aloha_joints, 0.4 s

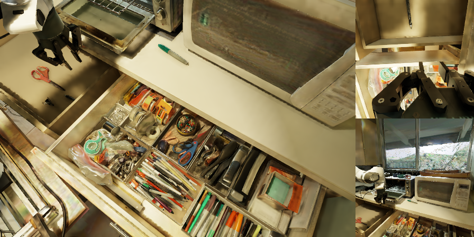R joints 1 -15 -5 -149 -3 136 84, 424 -30 316, 1 0 -100, 100 7 1, 34. Camera 312 -543 757, 34 29 -89, 64 -77 0
[0.014, -0.263, -0.087, -2.600, -0.045, 2.373, 1.457, 0.39]

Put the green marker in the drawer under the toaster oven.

[-0.041, -0.056, -0.244, -2.364, 0.076, 2.497, 1.192, 0.39]
